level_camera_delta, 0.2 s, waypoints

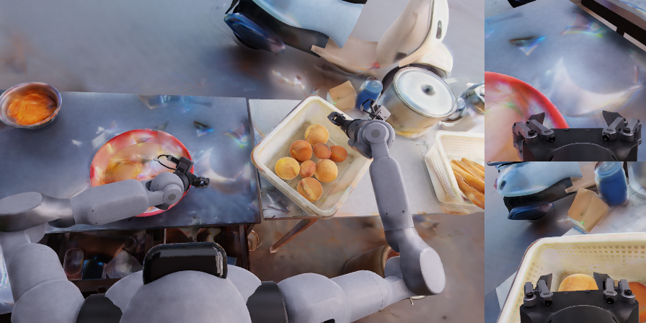R 478 832 670, 4 71 70, 85 35 -40, 65. L -5 1065 537, 30 76 58, 88 0 -47, 90. Camera 1096, 14 86 49, 99 -16 0

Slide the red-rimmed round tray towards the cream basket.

R502501500499500499499 L505502497499501500500
